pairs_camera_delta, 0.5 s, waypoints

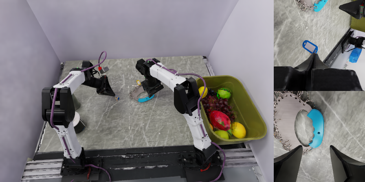R 73 9 970, 21 44 88, 47 74 -48, 54. L -141 16 906, 79 25 56, 61 -31 -73, 2. Camera 881, -2 -57 -82

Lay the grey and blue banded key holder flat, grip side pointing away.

R: position x=+4 y=+6 z=-2 rotation rx=-1.0 ry=+0.9 rz=-0.5 grip=+1 | L: position x=+0 y=+0 z=+0 rotation rx=+0.0 ry=-0.2 rz=+0.1 grip=-2
